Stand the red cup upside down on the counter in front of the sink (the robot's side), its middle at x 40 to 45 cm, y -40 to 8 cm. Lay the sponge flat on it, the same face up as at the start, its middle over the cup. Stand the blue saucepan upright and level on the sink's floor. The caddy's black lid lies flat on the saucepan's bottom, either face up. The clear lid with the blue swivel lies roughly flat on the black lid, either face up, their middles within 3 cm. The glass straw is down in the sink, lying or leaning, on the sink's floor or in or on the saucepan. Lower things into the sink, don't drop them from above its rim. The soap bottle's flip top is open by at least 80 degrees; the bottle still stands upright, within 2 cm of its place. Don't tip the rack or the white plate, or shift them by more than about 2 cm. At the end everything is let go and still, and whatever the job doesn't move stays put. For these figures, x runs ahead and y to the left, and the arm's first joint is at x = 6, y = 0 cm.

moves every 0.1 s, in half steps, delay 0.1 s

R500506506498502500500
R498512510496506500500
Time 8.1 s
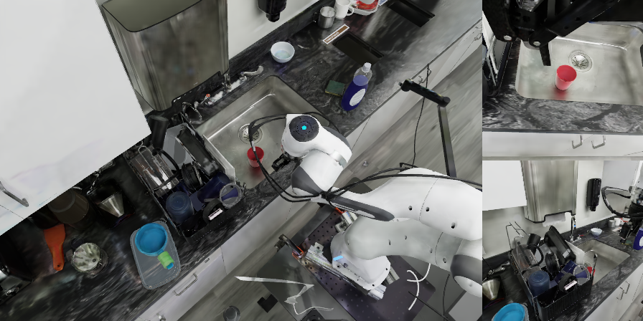C563 R541764385505596528425522438088e627678290

R495530528490514502500
R490544544484522503500
R485566569476532505500
R480582585468540504500
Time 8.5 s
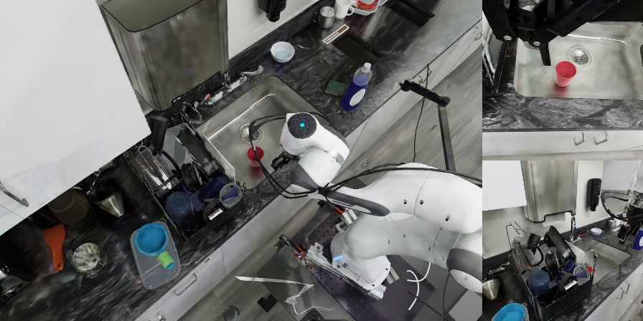C563 R541769388505597523421518442088e622675295

R473598601462546504500
R467610610458552504500
R462618618456554504500
R460622622456556504500
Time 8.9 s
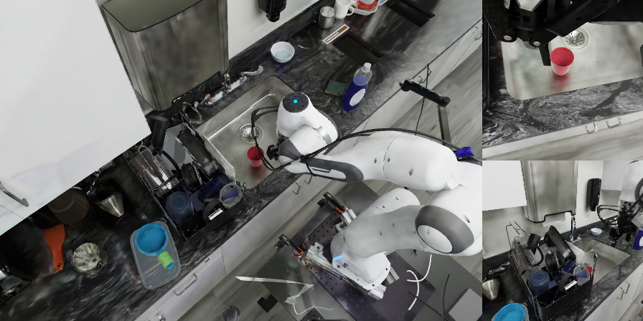C563 R539782400505600504409507459088e606668314

R460626626456556504500
R460628628456558504500
R460630630454558504500
R460632630454558504500
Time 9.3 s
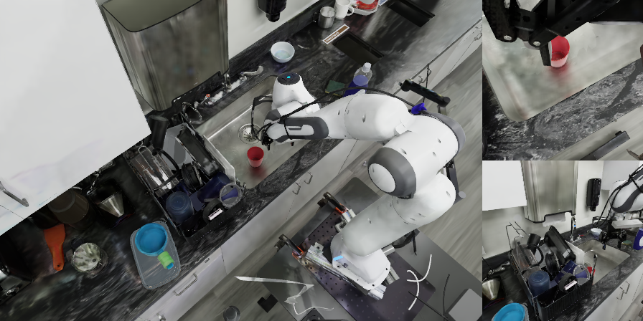C563 R535800416500599483401497485088e589670342

R462630628450558504500
R462630626450558504500
R462624624452556504500
R462620620454554504500
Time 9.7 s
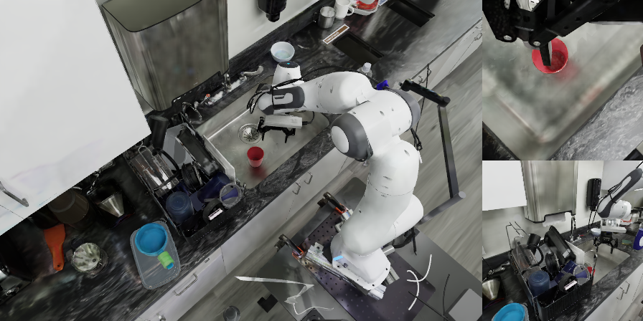C563 R532818433489592463401495515088e578684369

R465608610456548504500
R465598600460544504500
R470580585466538504500
R470566571472532505500
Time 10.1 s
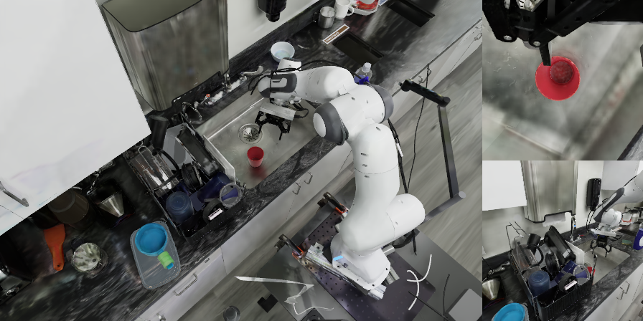C563 R529833447478584451407497537088e575703387

R475544551478524503500
R478528537482516503500
R481512521486510503500
R483502511490508502500
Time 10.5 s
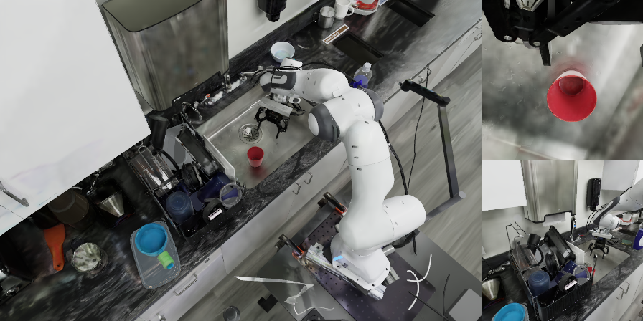C563 R527840453473581448411499545088e575715394

R488496505492506502500
R490494502492506502500
R492494498492504502500
R494496498492504502500
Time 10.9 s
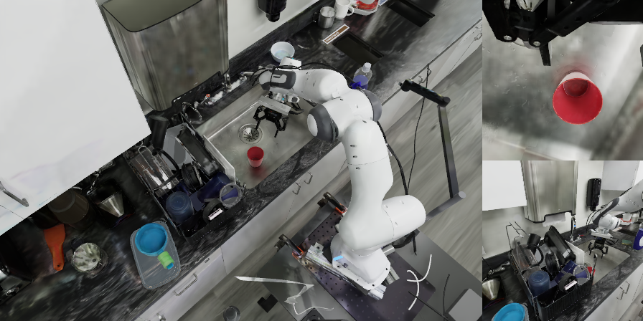C563 R526839454472580447411500546088e575717395

R496498498494504502500
hold
hold
hold
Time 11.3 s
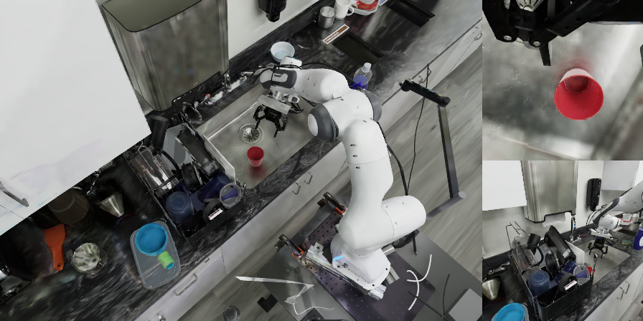C563 R526839454471578445412500547088e576718396

hold
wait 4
R496510492
R493520486
R478550467498500496500
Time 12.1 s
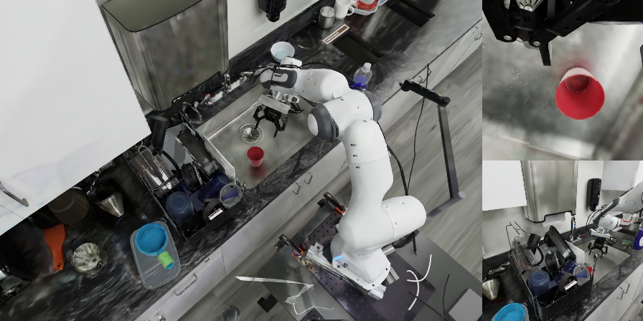C563 R525840453471578445412500547088e575719396

R466576450496500492500
R459598440498500492500
R457608438500500492500
R463600442502500494500
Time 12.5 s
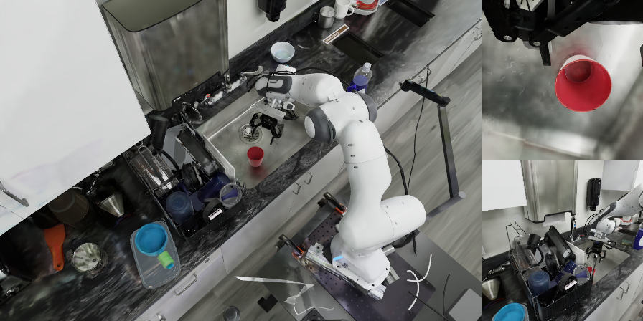C563 R520850446472577442412504547088e573723396

R473590449504500494500
R482568461
R489552471506502498500
R495532484506502498460
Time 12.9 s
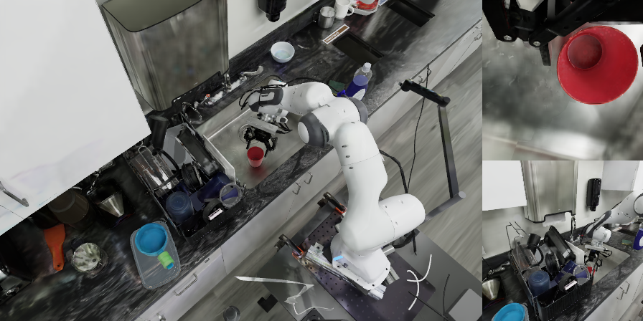C563 R516861438474576441412506547088e569728397

R500518492506502498460
R504510498506500498460
R504506498506500498460
R504506500506500498460
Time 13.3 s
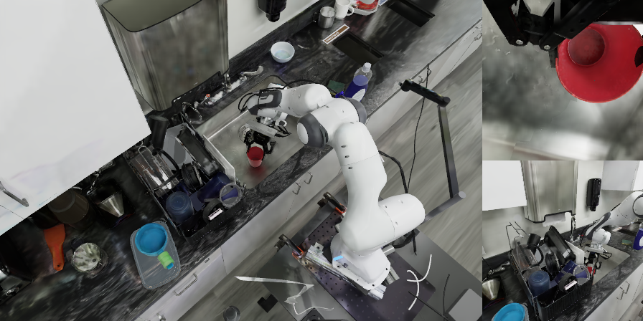C563 R515863437474576441412506547075e569729397

R504506498506500498460
R504496498
R504484498
R508456498
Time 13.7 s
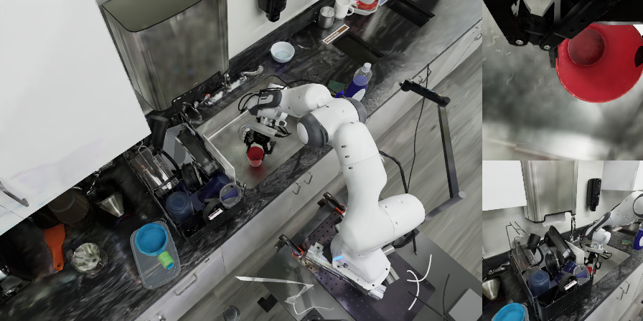C563 R515863438473577443412505548075e569727396

R512426497
R524404495510500491490
R536390494521504483490
R559388487536506470490
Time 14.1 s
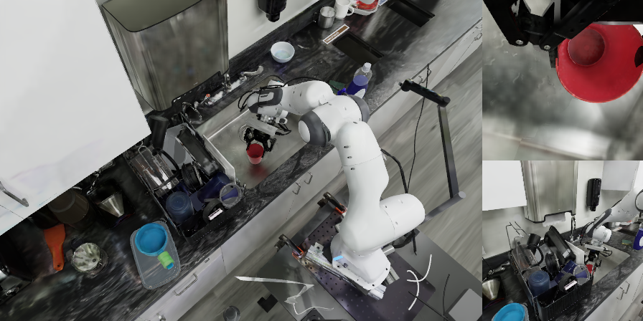C563 R516855440474580447413504549075e568718392

R573388478544508462490
R590384466552508453490
R600380461559510449490
R610382457563510447490
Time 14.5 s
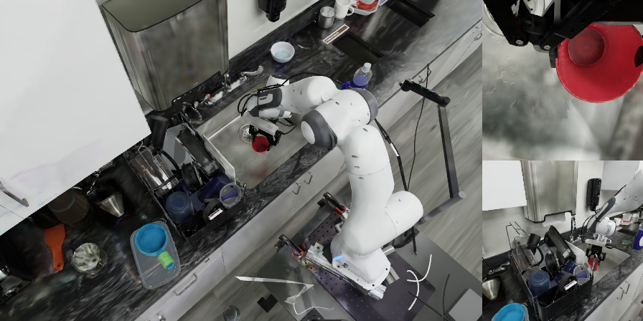C563 R525841441489595470417508556075e567699379

R612386453565512449490
R611404449560512453490
R605420449558512457490
R599444451552510463490
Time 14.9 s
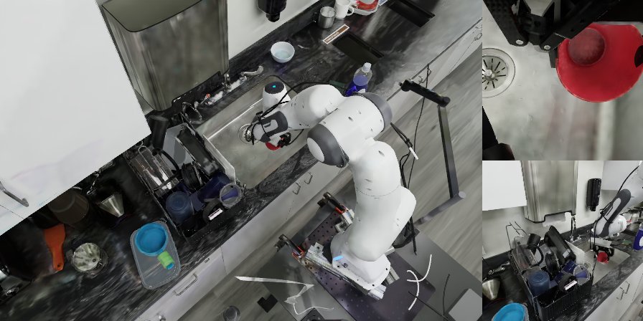C563 R540828438515599503424510564075e566683360

R592460454548510466490
R590476458546510468490
R588484462546510468490
R584492468546508468490
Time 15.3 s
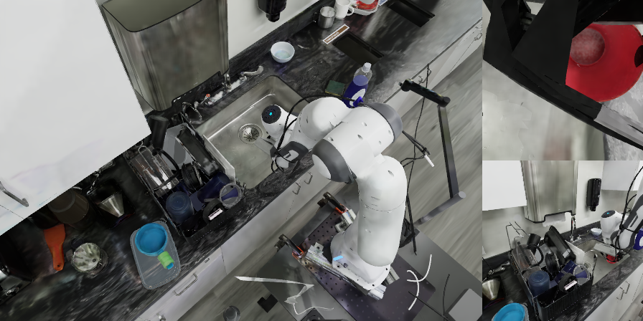C563 R554825431534591525429507570075e565678347

R579496474546508468490
R569504487544506470490
R560508499542504470490
R545518512531502476490
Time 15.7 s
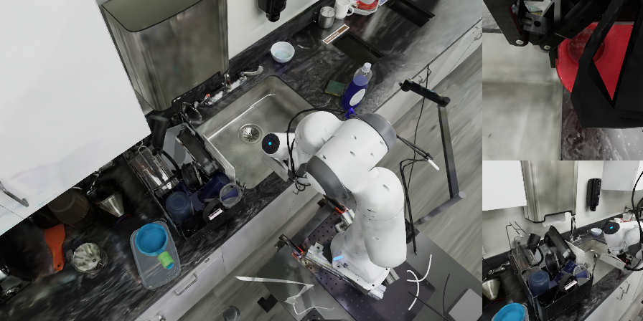C563 R565827423547579539434502575075e558680339

R535528522523498481490
R521528529515496489490
R512524533508494492490
R502512532506494494490
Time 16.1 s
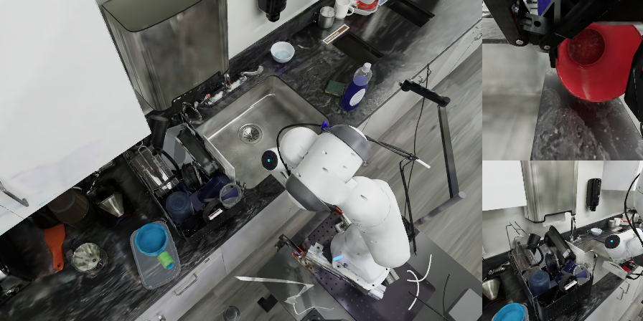C563 R570832422552574544435500576075e548686336

R494500532504494494490
R490494532504494496490
R489492529504494496490
R489492529504496496490
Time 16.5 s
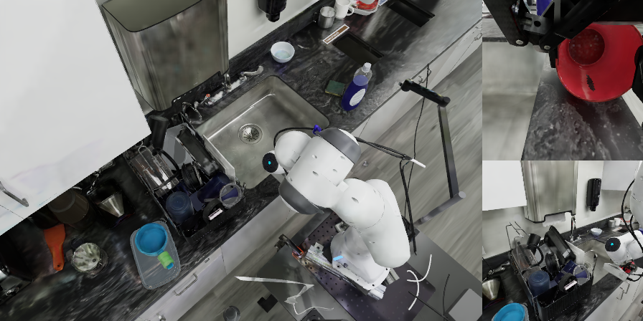C563 R571833422552573544435500576075e545689335

R491492528504496496490
R493492526502496496490
R499494518
R504494510
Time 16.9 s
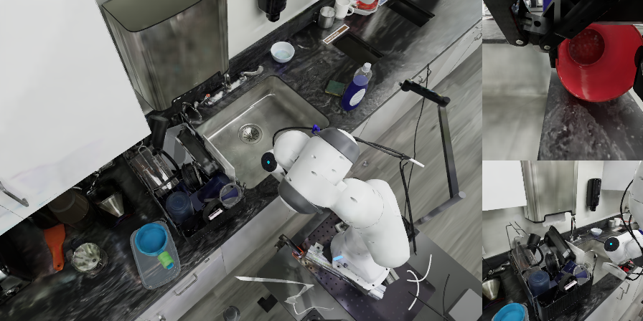C563 R569833425552572546433500575075e545689336

R504496504
hold
R500498496
R500498496
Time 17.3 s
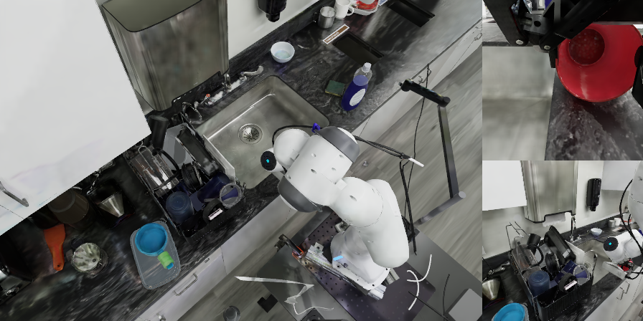C563 R569832426553571547433500575075e545689337

R500498496
R500498496
R500498496
R500498496
R500498496
R500498496
R500498496
R500498496
R500498496
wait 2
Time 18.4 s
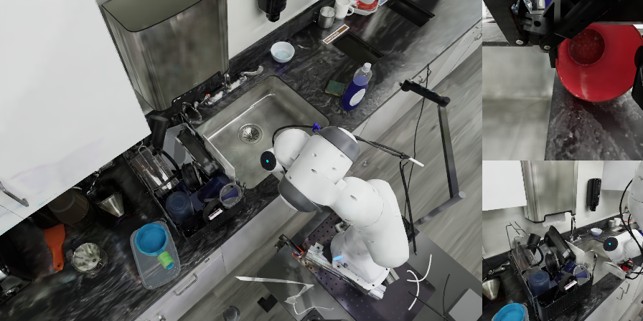C563 R569832426552571547434500575075e545689337

hold
R500500498500500500514
R500498500500500500514
R500498502500500500514
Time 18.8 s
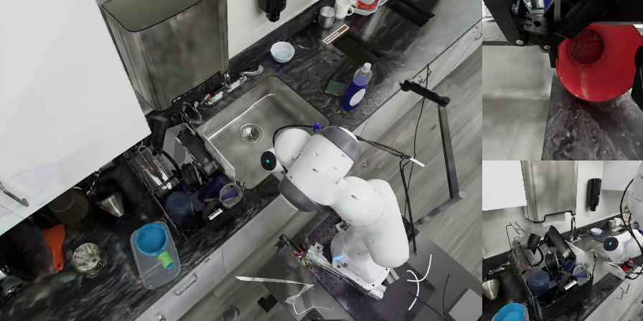C563 R569832426552572546434500575081e546689337

R500498502500500500507
R500494500
R500488500498500502500
R496470498494500508500
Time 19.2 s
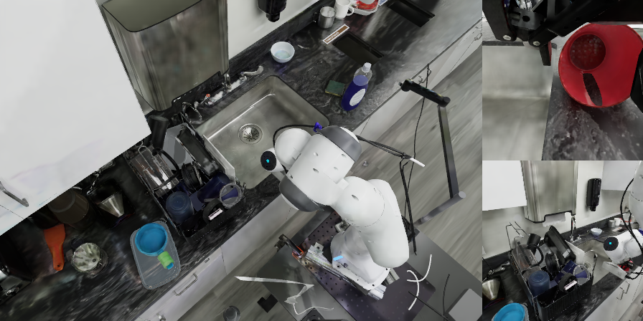C563 R569832426552572546433501575089e547687337

R494456496489500511500
R494444492483500519500
R495440488479502527500
R497450488470502537500
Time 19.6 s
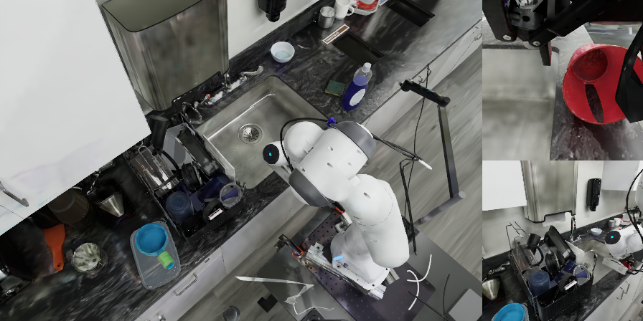C563 R569825427548576543433501574089e557681339

R499462488462502544500
R500474490457502550500
R498480496457502552500
R490484498463502550500
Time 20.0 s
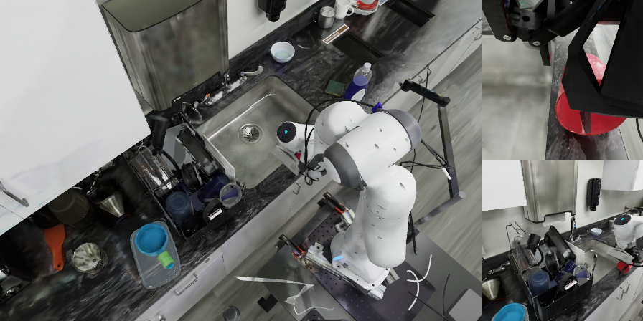C563 R571821426533591525434504575089e576672343

R486488501470500545500
R486492503476500541500
R488498505478500535500
R494500510478500533500
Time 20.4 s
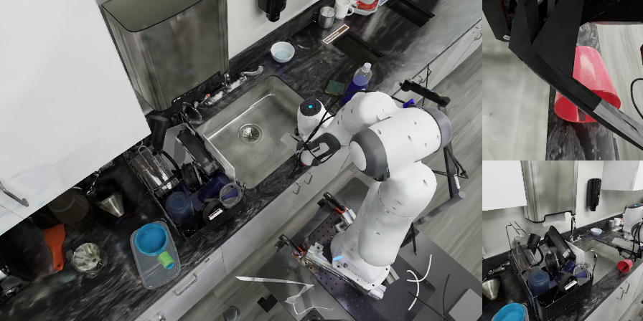C563 R570819425513599509433502574089e587670345

R499502512476502533500
R505500516470502537500
R507498522464502540500
R511500529458502546500
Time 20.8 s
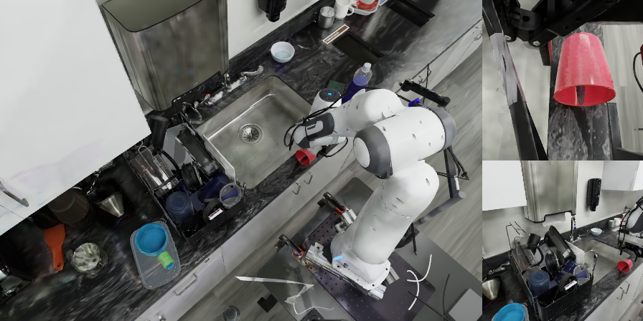C563 R570818423492599493432500574089e589670348

R514506535453504550500
R516516539449504552500
R518528541447504551500
R518540541450502546500
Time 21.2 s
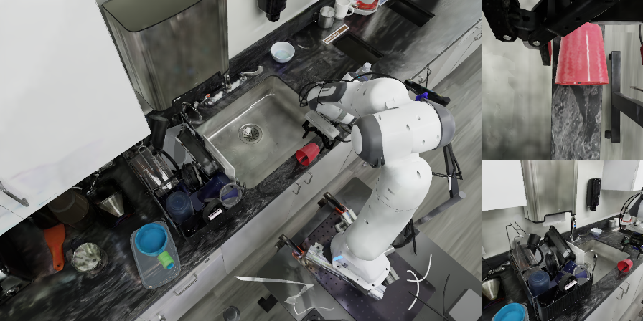C563 R571812424462587470433496574089e589674356

R518550541450502542500
R512558537456502532500
R510560533461502526500
R507560528469502516500
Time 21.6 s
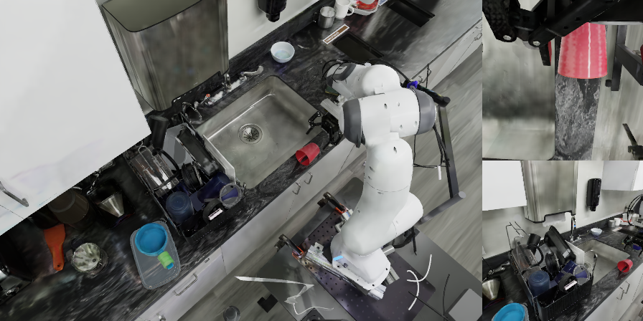C563 R573811427444568453433495574089e588683372

R503556524476502509500
R501552520484504501500
R499548518488504497500
R499544514492504496500
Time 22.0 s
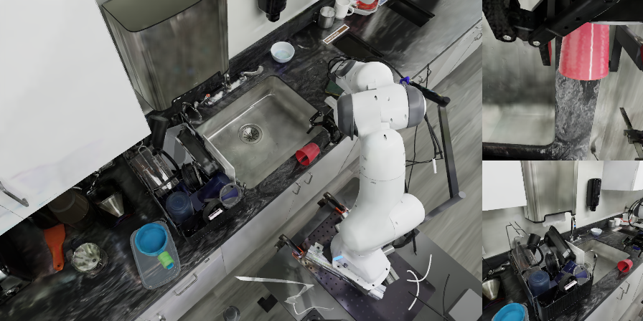C563 R573813428441561448432496573089e588689380

R499544512492506494500
R502544510492506494500
R504544508492506494500
R506540504492506494500
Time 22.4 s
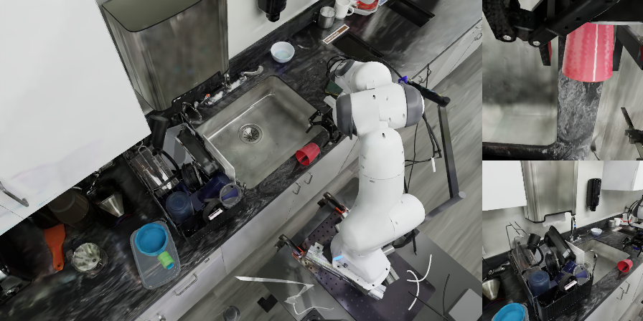C563 R573815429440560447432497573089e587691382

R504528502494504494500
R502514502
hold
R498494504
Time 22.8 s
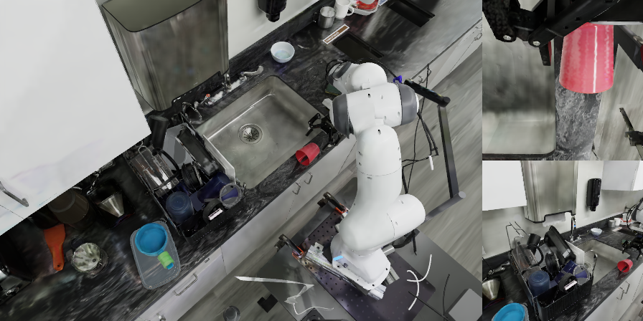C563 R573819429441560446433501574089e587694384

R500492502
R500494498
R500494496
R500494494
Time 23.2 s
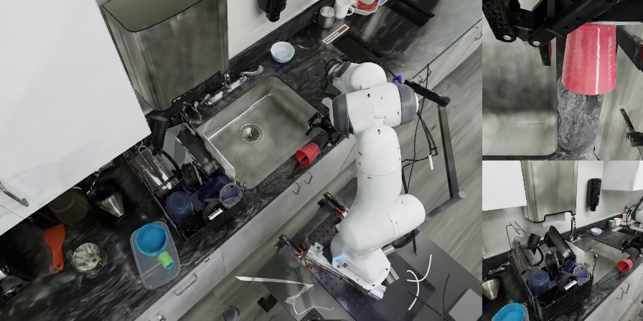C563 R573819430441560446433501575089e587694384

R500494494
R500496494
R500498492
R500500492
R500500492
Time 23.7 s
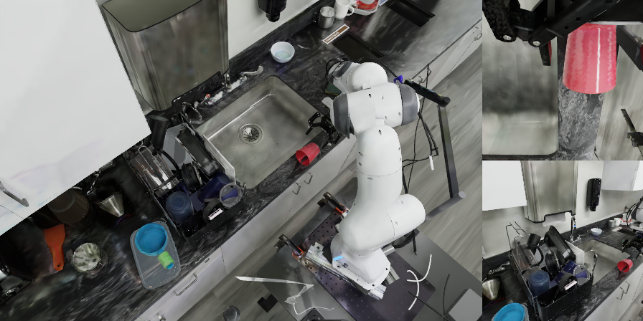C563 R573818430441561447434500575089e587694384

R500502496
hold
hold
hold
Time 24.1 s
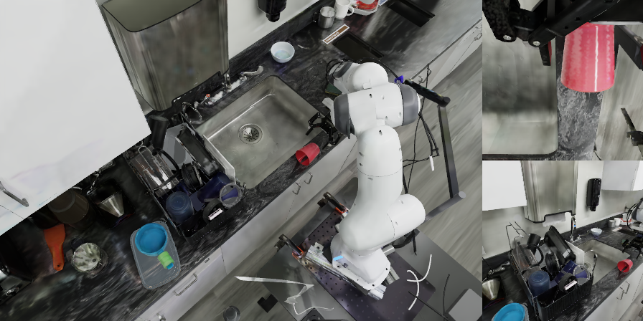C563 R573818430441561447434500575089e587693384

R500510496500500500500
R498518494500502500500
R499540488500506500500
R497558486500510500500
R495570488500510502500
R494578492500508504500
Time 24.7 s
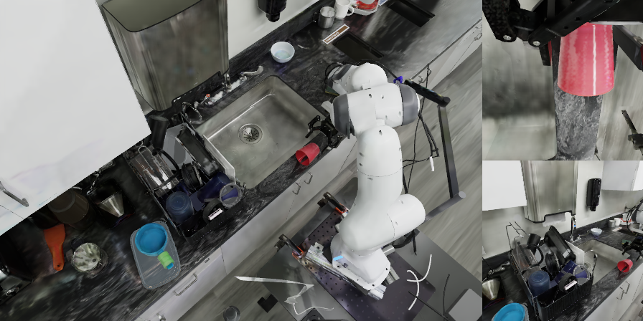C563 R573823427440562449436502577089e586694384

R498572500502504504500
R500562506
R502542510502502506460
R501526512502502506460
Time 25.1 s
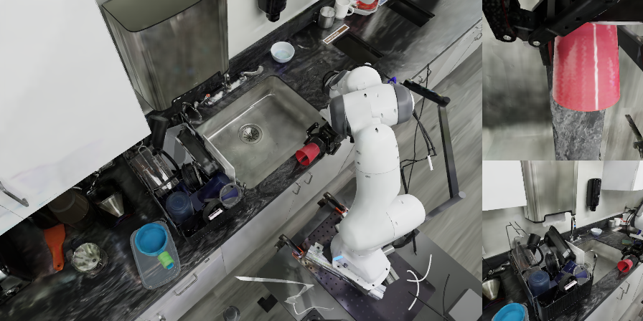C563 R572831425440562449437503577086e585697386

R501516516502502506460
R501512518502502506460
R501512518502502506460
R501512516502502506460
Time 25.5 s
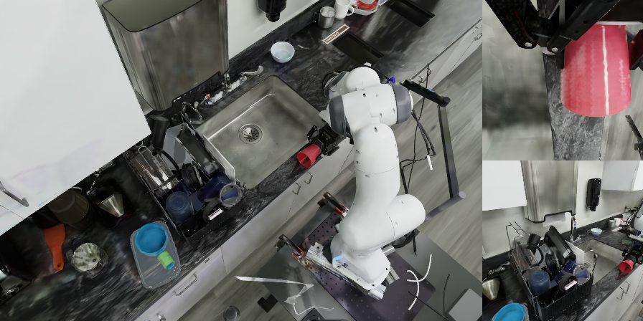C563 R572832425440562449437502578064e586698387

R503512514502502504460
R504512510500500504460
R502506506502500500490
R502500504502500496490
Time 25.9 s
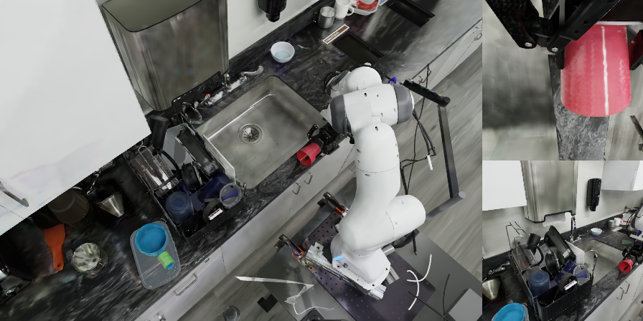C563 R573832427438561451438500578064e586698388

R504484504509498486490
R506468504515498481490
R510454506526498465490
R512440499534498454490
